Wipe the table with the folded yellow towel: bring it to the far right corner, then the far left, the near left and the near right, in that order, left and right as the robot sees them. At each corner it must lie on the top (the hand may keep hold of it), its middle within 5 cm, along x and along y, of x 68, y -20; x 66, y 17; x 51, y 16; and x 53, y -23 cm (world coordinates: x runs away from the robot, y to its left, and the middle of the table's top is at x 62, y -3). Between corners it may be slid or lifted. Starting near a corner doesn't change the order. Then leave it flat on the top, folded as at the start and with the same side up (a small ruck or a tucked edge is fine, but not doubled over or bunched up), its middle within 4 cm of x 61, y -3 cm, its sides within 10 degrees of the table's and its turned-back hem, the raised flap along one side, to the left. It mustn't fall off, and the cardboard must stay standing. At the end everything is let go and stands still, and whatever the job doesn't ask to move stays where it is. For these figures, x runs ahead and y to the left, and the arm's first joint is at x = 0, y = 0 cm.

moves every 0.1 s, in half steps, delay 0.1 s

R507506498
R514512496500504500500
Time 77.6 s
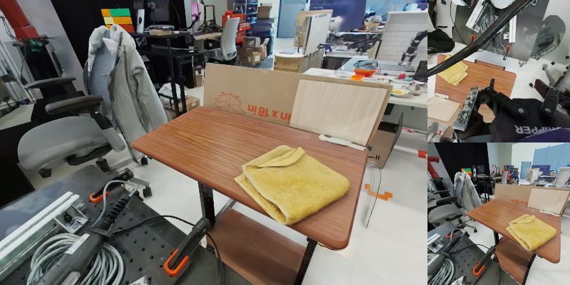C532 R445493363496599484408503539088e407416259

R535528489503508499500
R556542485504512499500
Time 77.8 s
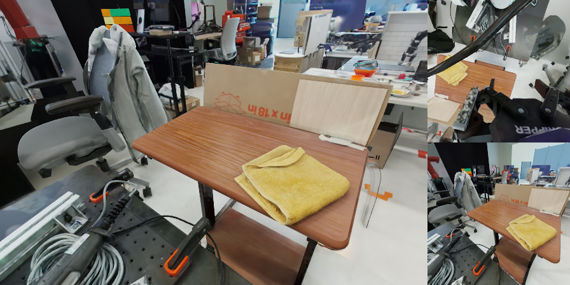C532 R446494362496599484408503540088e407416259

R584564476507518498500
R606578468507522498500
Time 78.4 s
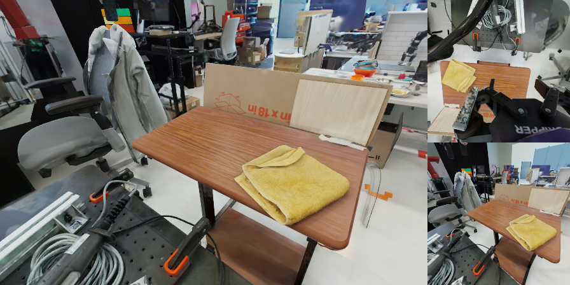C532 R470511356493599491418500557088e411416262

R634604459510528497500
R634604459510530497500
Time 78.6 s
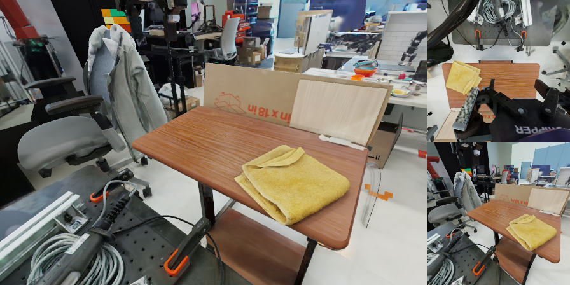C532 R480519353493600494423498564088e414416264

R634604461510530497500
R636604462510530497500
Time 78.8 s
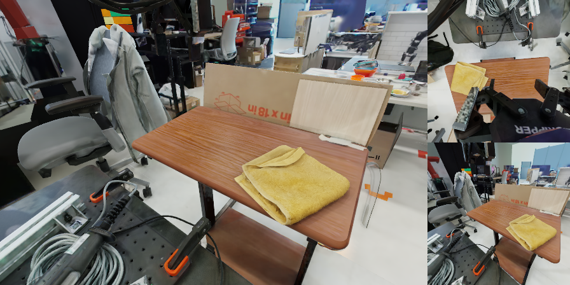C532 R490527349493600497429497570088e419416267

R635606464509528499500
R634606466511528499500
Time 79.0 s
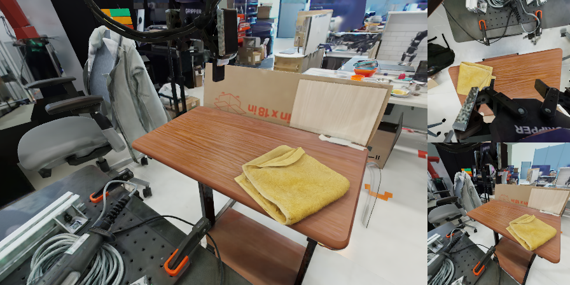C532 R500535346494600499435497576088e424417271

R635604470510526501500
R640602474510524501500
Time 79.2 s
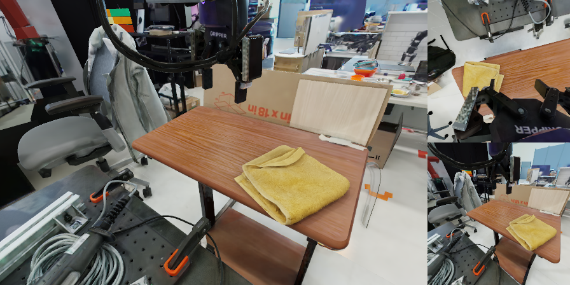C532 R509543342494600502441495580088e430419275

R639598478508520501500
R638596479506516500500
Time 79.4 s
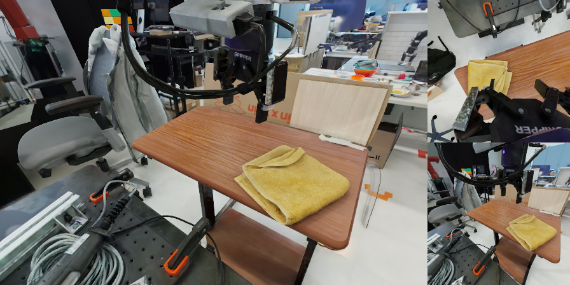C532 R518550339494600504446493584088e437422279

R622584484506512500500
R607572490504508499500
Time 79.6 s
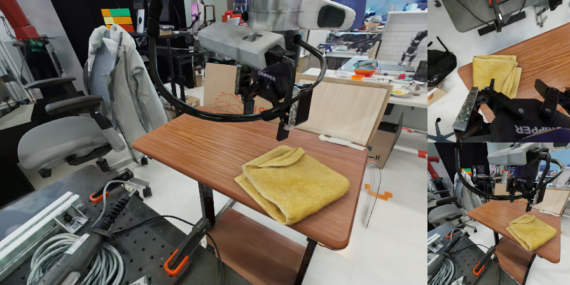C532 R527557336494600505450492586088e444425283

R581550498
R560532504
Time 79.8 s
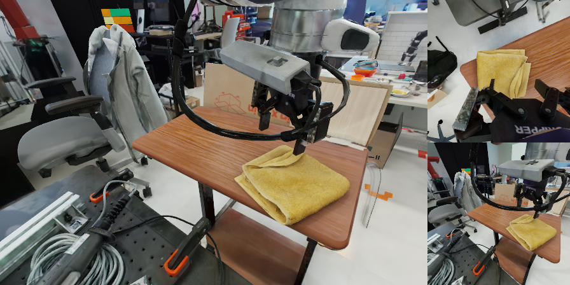C532 R533563335494600506452492587088e450428286

R540514507
R525502508
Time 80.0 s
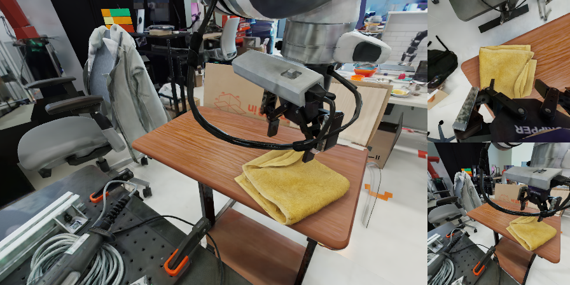C532 R536565335494600506452492587088e452430287

R516498508
R513496505
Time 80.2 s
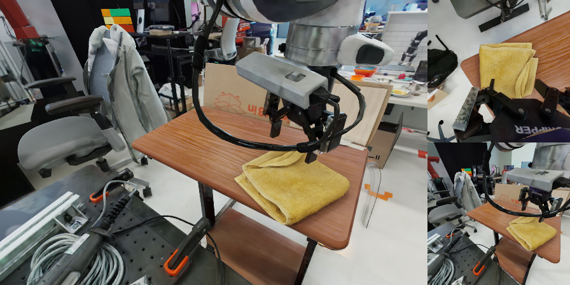C532 R537565335494600506452492587088e453431287

R511496504
R511496504
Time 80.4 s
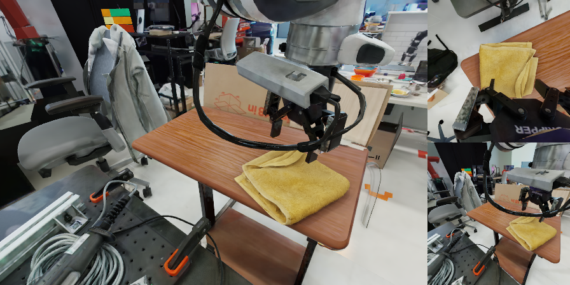C532 R537565335494600506452492587088e453431287

R509498503
R508500501
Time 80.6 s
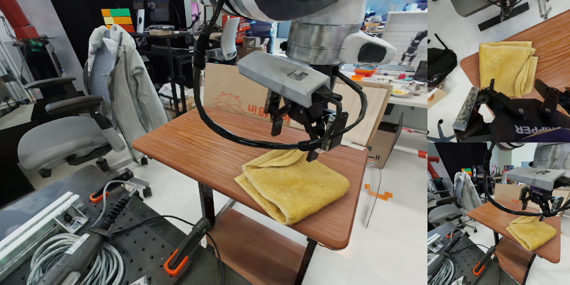C532 R537564336494600507451491587088e453431287

R504502499
hold
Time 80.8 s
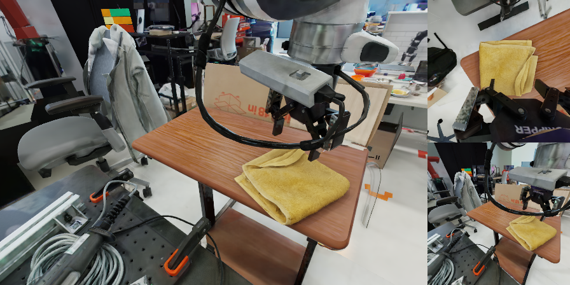C532 R538564336494600507451491587088e453431287

hold
hold
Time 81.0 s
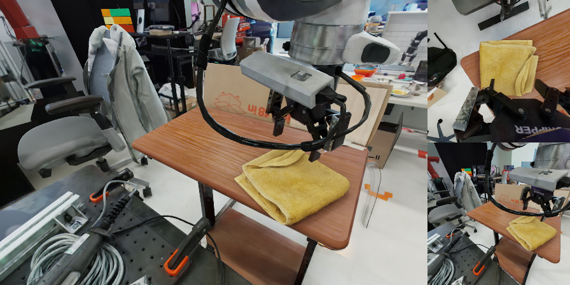C532 R538564336494600507451491587088e453431288

hold
hold
R497506501500500500460
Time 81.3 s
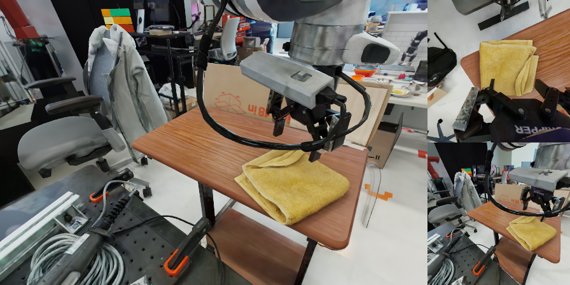C532 R538564336494600507451491587088e453431288

R497514501500500500460
R495534502500500500460
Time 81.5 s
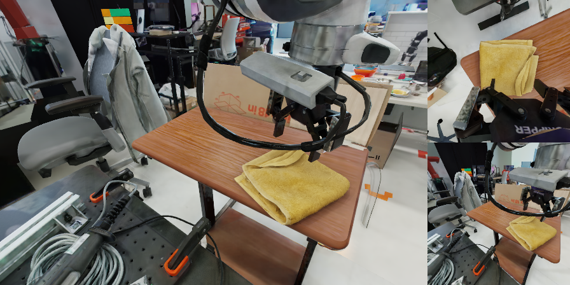C532 R538565336494600507451491587076e454431288

R492550504500502500468
R490560505500502500478
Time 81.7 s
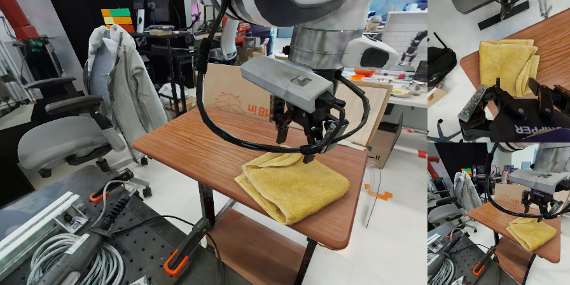C532 R538567335494600507452491587057e455432289

R488564504500502500487
R488560504
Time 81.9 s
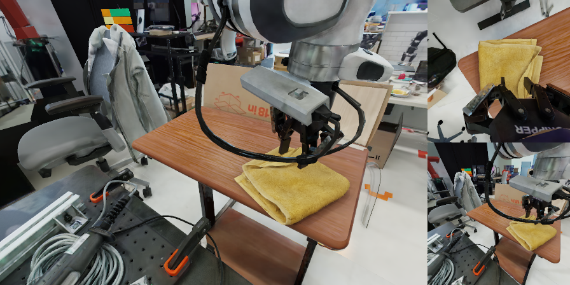C532 R538572336495600507452491587044e457434290

R488552504
R490540505
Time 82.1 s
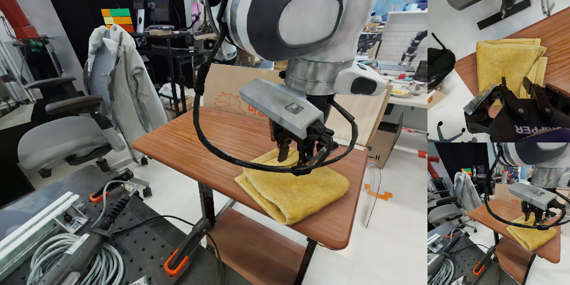C532 R538577336495600507452492588044e458436292

R492532504
R492518504
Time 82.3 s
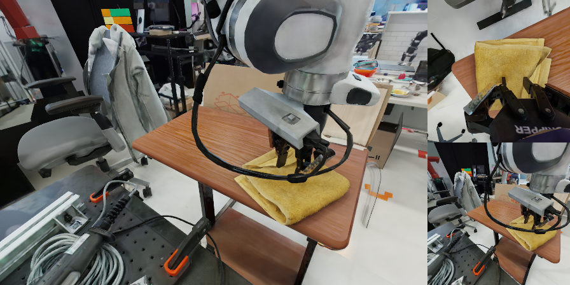C532 R538580336495600507452492588044e460437292

R494508504
R494502504
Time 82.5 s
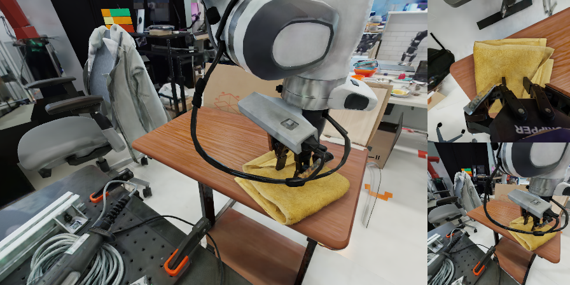C532 R538581336495600507452492588044e460438293

R494502504
R494502504
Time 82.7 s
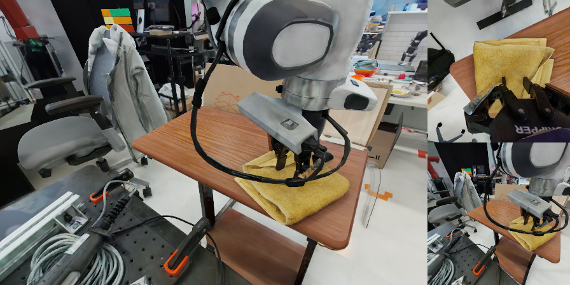C532 R538581336495600507452492588044e460438293

R494502504
R494502504
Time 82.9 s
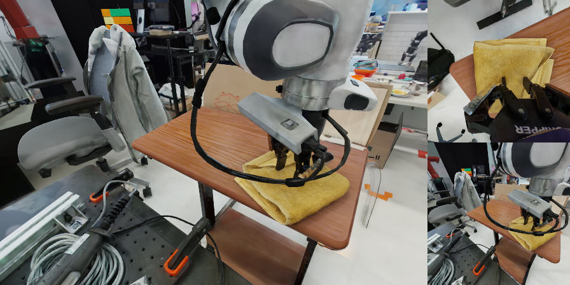C532 R538581336495600507452492588044e460438293

R495502502
R495502502
